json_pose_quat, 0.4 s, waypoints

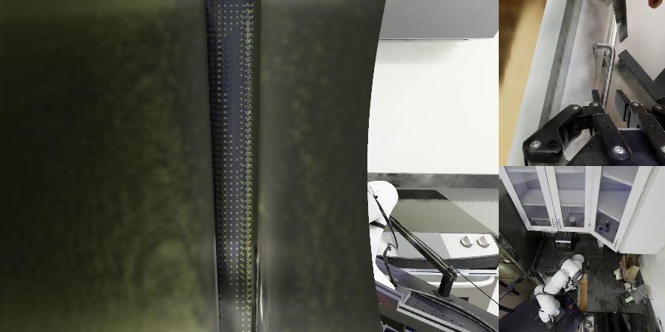R 288 -13 -122, -5 -58 -81, -79 52 -33, 26. Camera -346 808 785, 69 -64 -34, -68 -74 0
{"arm": {"position": [0.288, -0.013, -0.122], "rotation": [0.154, 0.412, -0.858, 0.265], "gripper": 0.026}}

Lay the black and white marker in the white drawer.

{"arm": {"position": [0.353, 0.015, 0.037], "rotation": [0.107, 0.420, -0.872, 0.230]}}
